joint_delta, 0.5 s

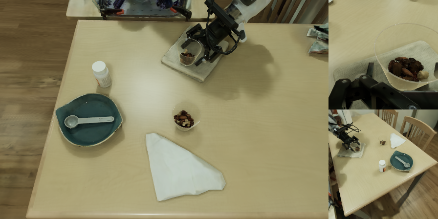R joints 59 32 -12 -128 -58 117 -23, 425 182 35, 43 -75 -50, -86 -50 0, 88. Camera 946 76 641, -45 2 -89, 1 100 2

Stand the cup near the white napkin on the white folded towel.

R530408517525559394421499
